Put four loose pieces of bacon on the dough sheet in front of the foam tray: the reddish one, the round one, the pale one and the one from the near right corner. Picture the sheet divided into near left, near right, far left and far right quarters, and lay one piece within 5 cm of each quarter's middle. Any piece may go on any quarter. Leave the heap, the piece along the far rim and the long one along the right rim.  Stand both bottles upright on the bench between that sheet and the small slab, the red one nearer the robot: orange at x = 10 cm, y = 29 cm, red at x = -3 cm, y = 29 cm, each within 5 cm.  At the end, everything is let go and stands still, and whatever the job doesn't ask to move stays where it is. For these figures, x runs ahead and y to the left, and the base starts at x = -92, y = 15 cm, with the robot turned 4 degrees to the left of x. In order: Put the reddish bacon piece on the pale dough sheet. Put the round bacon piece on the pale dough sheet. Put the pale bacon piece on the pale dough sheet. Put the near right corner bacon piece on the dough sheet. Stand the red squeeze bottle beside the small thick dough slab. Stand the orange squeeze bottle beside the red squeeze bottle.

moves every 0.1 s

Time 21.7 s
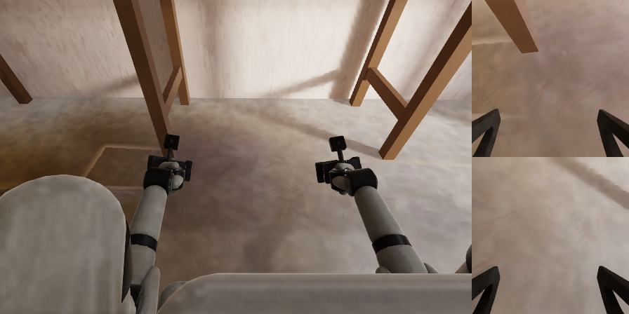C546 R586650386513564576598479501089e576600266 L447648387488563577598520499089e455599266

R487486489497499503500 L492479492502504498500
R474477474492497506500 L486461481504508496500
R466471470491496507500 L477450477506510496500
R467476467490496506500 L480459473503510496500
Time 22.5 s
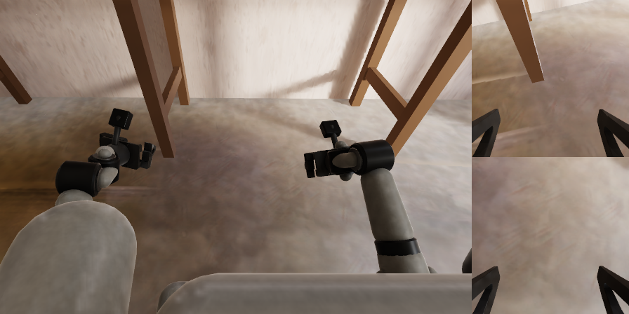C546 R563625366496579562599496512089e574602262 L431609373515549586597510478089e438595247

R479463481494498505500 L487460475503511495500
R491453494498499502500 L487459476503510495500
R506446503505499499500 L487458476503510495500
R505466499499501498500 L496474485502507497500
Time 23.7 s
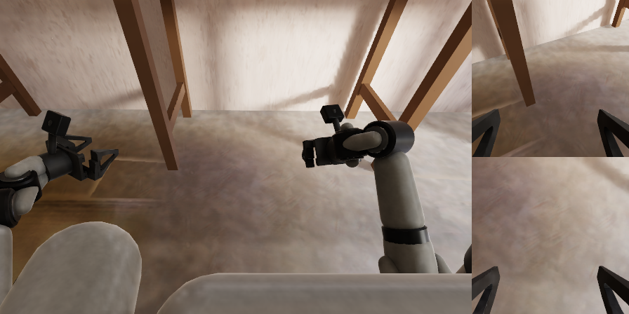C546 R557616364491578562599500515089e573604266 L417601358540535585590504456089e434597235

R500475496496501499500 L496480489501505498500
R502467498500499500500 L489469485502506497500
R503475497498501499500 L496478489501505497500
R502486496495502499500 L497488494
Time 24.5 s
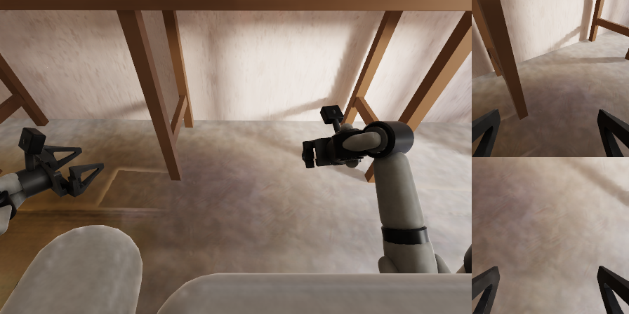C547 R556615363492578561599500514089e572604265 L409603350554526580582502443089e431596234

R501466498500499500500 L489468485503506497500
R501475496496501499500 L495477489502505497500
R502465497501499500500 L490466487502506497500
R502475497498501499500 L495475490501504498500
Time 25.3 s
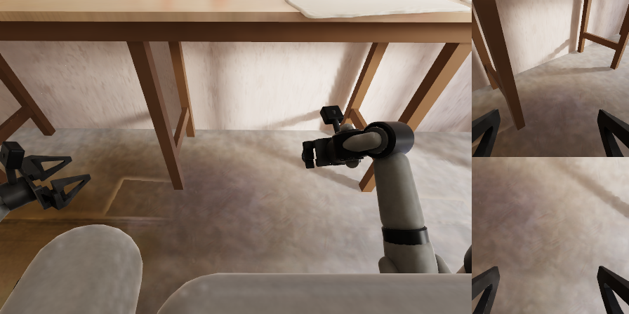C545 R557613366491579561599500514089e573601268 L405602346561521577578501438089e432592236

R500476496496501499500 L502472499
R501466498500499500500 L502462499
R501474497496501500500 L502472499
R502466498500500500500 L503462499
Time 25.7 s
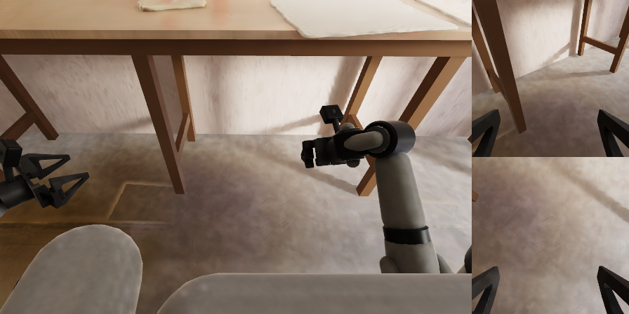C546 R555614363489578561599501516089e573602265 L404602343560521577579501439089e432594232

R502474497499501499500 L503472499
R502486496495502498500 L502485499
R502475497498500499500 L502472499
R500476497497501500500 L503477498
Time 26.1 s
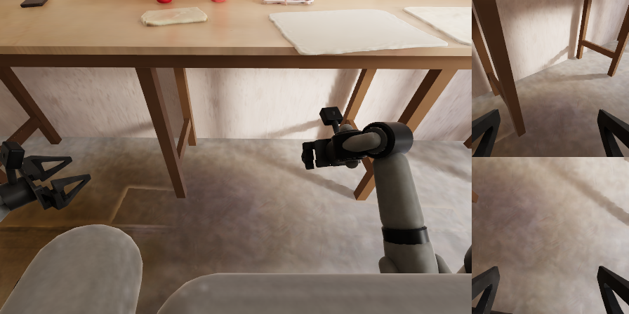C546 R559616364490579560599501515089e575603266 L408604345560521577579501438089e434595234

R500464498501500500500 L502461499
R501474497497501499500 L502473499
R502466498500500500500 L502463499
R502475496496502499500 L502472499
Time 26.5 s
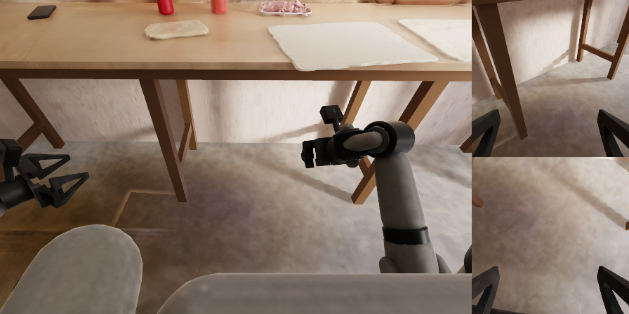C546 R556614365489578561599501516089e573603268 L405603344559521578579501439089e433595234

R503466498500500500500 L502461499
R502474497498500499500 L503472499
R501486496495502498500 L503484499
R502474497498501499500 L503472499
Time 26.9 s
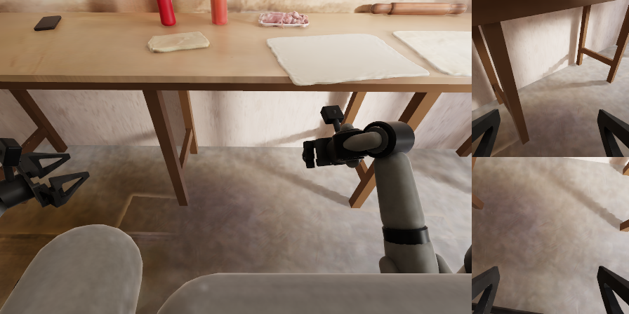C546 R554614363491579561599500515089e570602265 L403602344560521577579501438089e429594233

R499476497496501500500 L502477498
R501465498500499500500 L501461499
R502475496496501499500 L503473499
R502465498500500500500 L502463499
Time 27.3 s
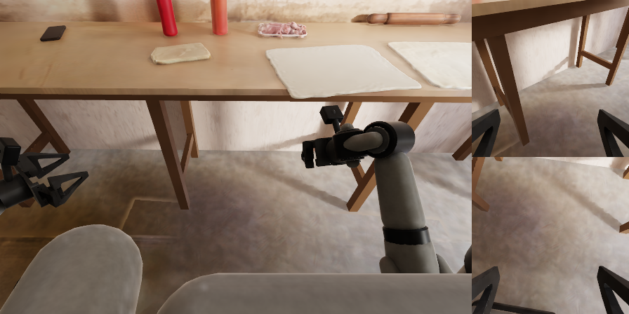C546 R557614364490578561599501515089e573603266 L406602345560521577578501438089e432594235

R501474498498501499500 L503472499
R502486497496502498500 L503485499
R502475497498500499500 L503471499
R499476497497501500500 L502477498
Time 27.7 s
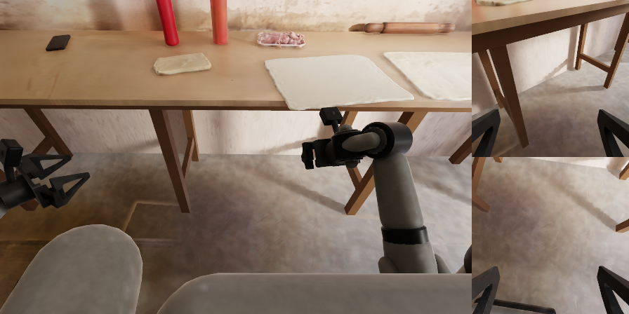C546 R556614364491579560599501514089e572601267 L404601346561521577578501438089e430593235

R501465497500500500500 L501462499
R502474497497501499500 L503473499
R501465498500499500500 L503462499
R501475496496501499500 L503471499
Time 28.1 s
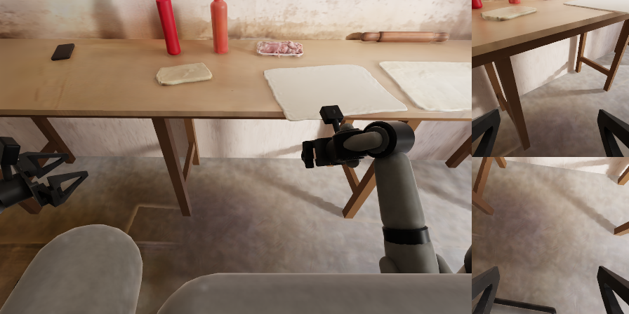C546 R555612360490578561599501515089e571601262 L403599341560521577579501438089e430592231

R502465498500500500500 L503461499
R502474497498501499500 L503473499
R501486496495502499500 L503485499
R502475497498501499500 L503472499
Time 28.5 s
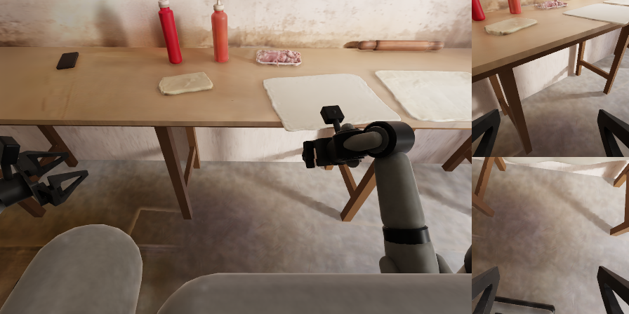C546 R558615362491579561599500514089e574602265 L406601343560521577578501438089e432594233

R500476497497501499500 L502476498
R501464503500500500500 L502461498
R501475502496501499500 L503472499
R501464506500499500500 L503462499
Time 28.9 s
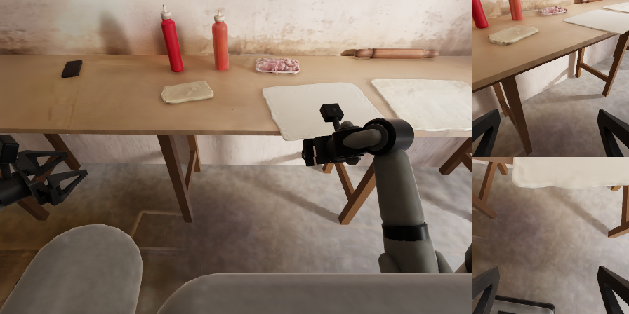C546 R557612362490579561599500515089e573600264 L405598341560521577579501439089e432592230

R501475502496501499500 L503473499
R501465506499500500500 L503462498
R502475503496501499500 L503472499
R501463508500500500500 L503461499
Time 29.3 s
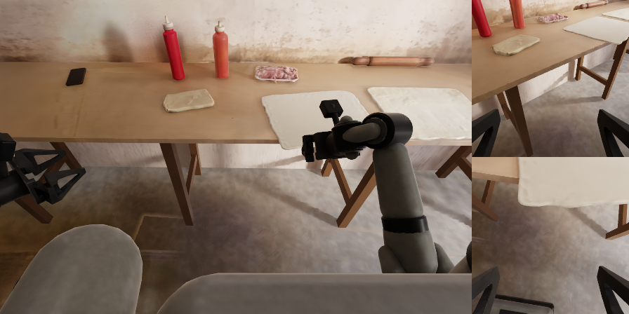C546 R559614368489579560599500517089e577602270 L408599342558521578580501440089e436595232

R502475505 L504472499
R501486502 L503484499
R501500498 L503498499
R500505496 L503502498
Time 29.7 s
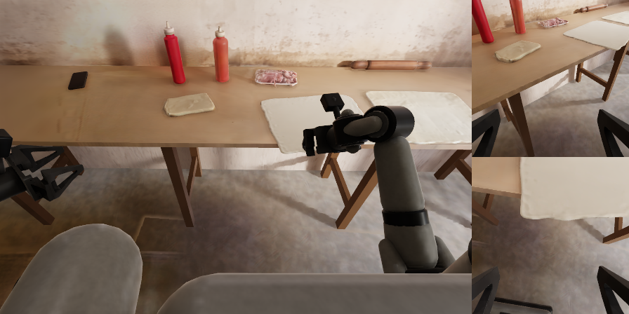C545 R558611370491578562599500515089e574601272 L405598345559521578579502439089e431595234

R500506496 L504502498
R501505497 L504502498
R500503498 L502501499
R501501499 L502500500
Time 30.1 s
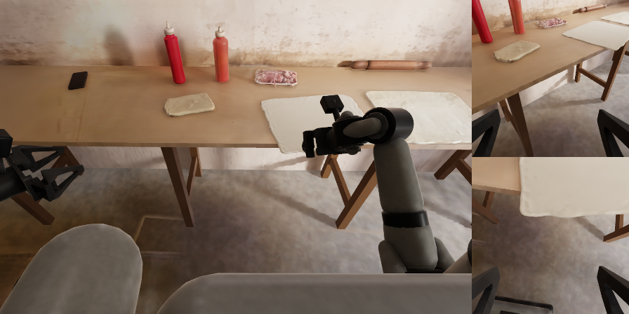C545 R558612370491578562599500515089e574601272 L405598345560521577579501438089e431595234

R501501499
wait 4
B505500501
B510500501
B515499500
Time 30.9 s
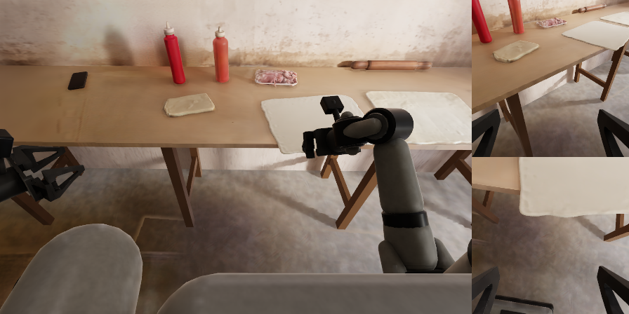C545 R558613370491578561599500515089e574602273 L406598345560521577579501438089e431595235

B518499500
B519499500
B519499500
B519499500
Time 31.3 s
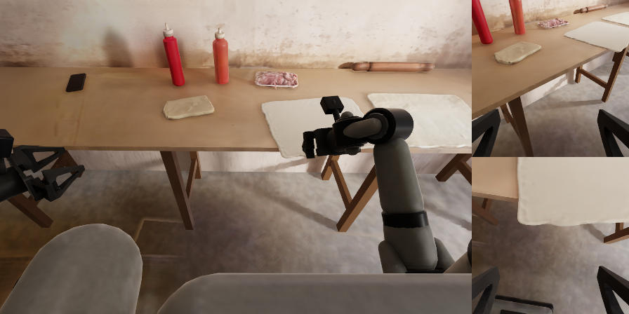C547 R559615366491579561599500514089e574603268 L407600343561521576578501437089e431597232

B519498500
B519498500
B519498500
B519498500
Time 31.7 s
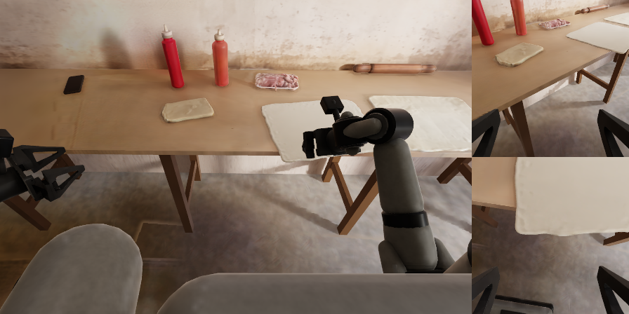C546 R556615366492579561599500513089e570604268 L403601343562521576578501437089e427598232

B519498500
B519498500
B519498500
B519498500
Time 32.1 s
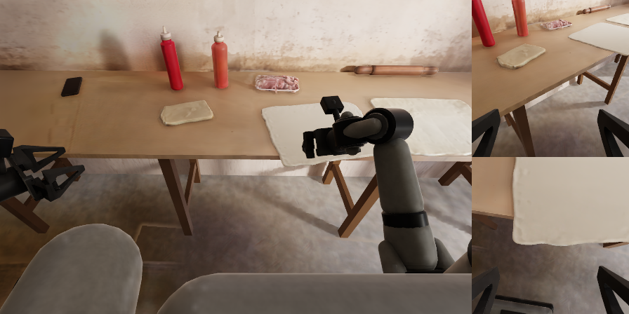C546 R559613370490579561599500516089e576602272 L407598344560521577579501439089e434595234

B519498500
B519498500
B519498500
B519499500
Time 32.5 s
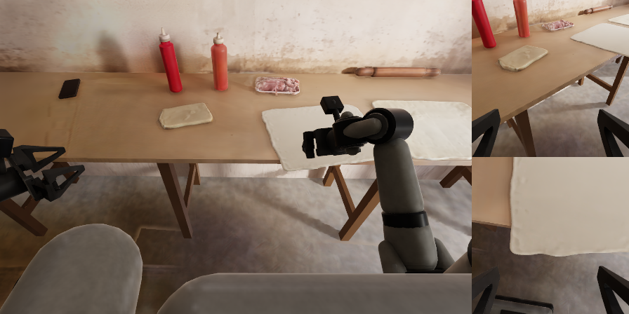C545 R560611371490579561599500516089e577600274 L408596345560521577579501439089e434593235

B519499500
B519498500
B519498500
B519498500
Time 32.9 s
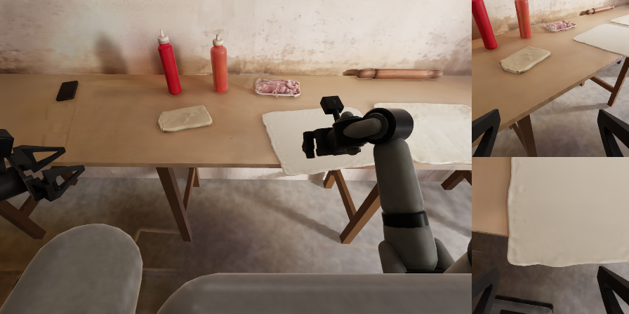C547 R559613367491579561599500514089e574602269 L407599344562521576578501437089e431596233

B519498500
B519498500
B519498500
B519498500
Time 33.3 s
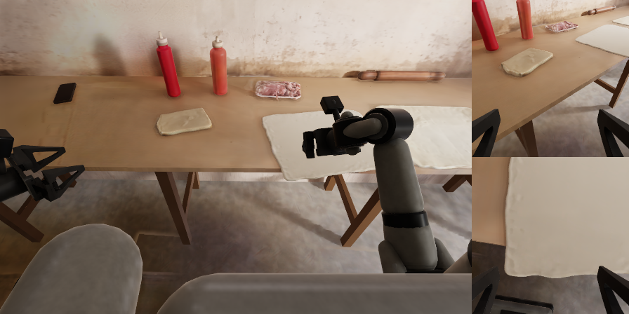C546 R558617366490579561599500515089e575606268 L406602341560521577579501438089e432599231

B519498500
B519499500
B519499500
B519499500
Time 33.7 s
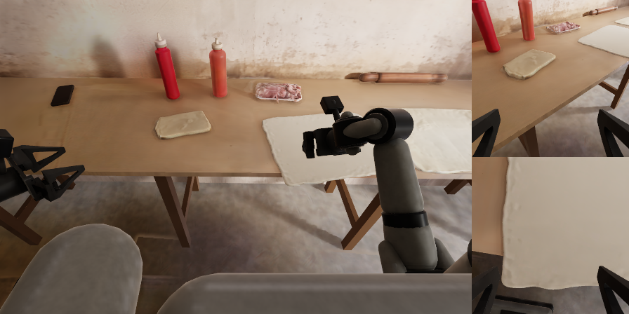C546 R562618369491579561599500515089e578607272 L410603345561521577578501438089e436601234

B519498500
B519498500
B519498500
B519498500
